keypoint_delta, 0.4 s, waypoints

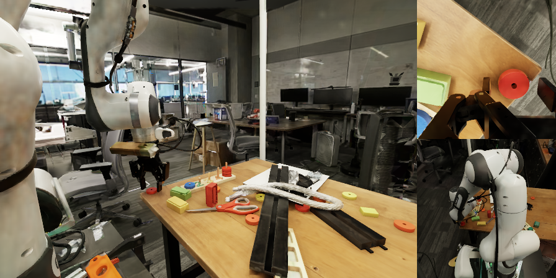R -202 303 649, 0 100 0, -95 0 31, 56. Camera 319, -1 21 98, 100 3 0

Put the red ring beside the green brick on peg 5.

R501501501503501499495500502
